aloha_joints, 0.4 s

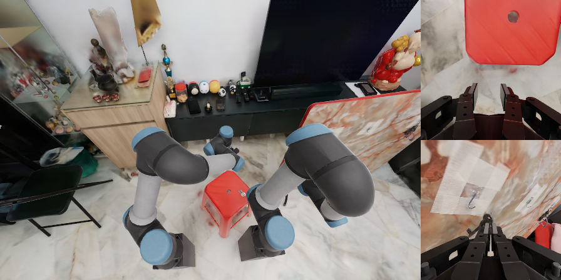R joints -259 -80 145 -228 -59 -44, 345 -661 456, 66 -71 -26, -50 -67 56, 2. L joints -229 -60 105 -135 -90 100, 491 -102 204, 0 0 -100, -52 85 0, 32. Camera -91 23 1173, 62 -4 -79, -9 -100 -3
[-3.988, -1.043, 1.834, -2.358, -1.569, 1.743, 0.38, -4.520, -1.402, 2.537, -3.972, -1.032, -0.775, 0.03]

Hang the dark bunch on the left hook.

[-3.988, -1.043, 1.834, -2.358, -1.569, 1.743, 0.38, -4.486, -1.380, 2.515, -3.977, -1.063, -0.763, 0.00]
